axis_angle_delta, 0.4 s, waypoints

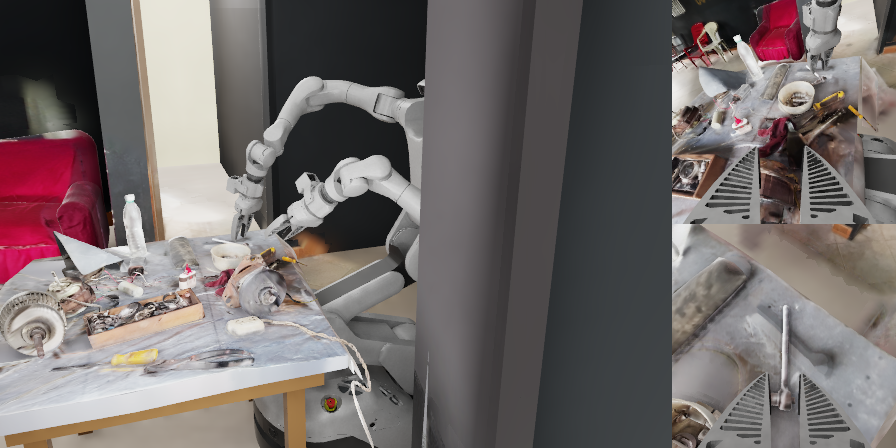R 317 -315 31, 22 -26 -94, -77 -64 -1, 39. L 267 108 182, 47 -61 -64, -88 -35 -31, 56. Base. Camera 604 1684 800, -29 -89 -34, -95 31 0

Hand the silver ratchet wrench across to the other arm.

right position: 0.6 -0.1 -0.7; rotation: -0.99 -0.16 0.04 0.4; gripper: 3.9
left position: 0.0 0.0 0.0; rotation: 0.27 0.02 0.96 0.1; gripper: 5.6
base: 0.0 0.0 0.0
